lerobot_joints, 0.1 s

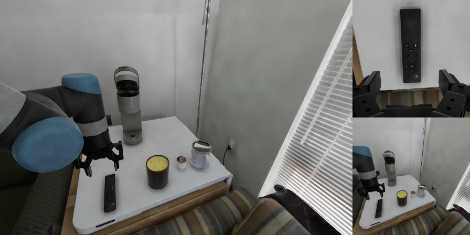R joints -190 -69 120 -140 -90 -64, 516 43 134, 0 0 -100, 80 -59 0, 68. Camera 337 -334 521, 76 46 -46, 54 -84 4
{"j1.pos": -190.2, "j2.pos": -69.2, "j3.pos": 119.5, "j4.pos": -140.1, "j5.pos": -90.1, "j6.pos": -63.8, "grip.pos": 80}

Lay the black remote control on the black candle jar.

{"j1.pos": -189.5, "j2.pos": -63.8, "j3.pos": 119.7, "j4.pos": -145.8, "j5.pos": -90.0, "j6.pos": -63.1, "grip.pos": 73}
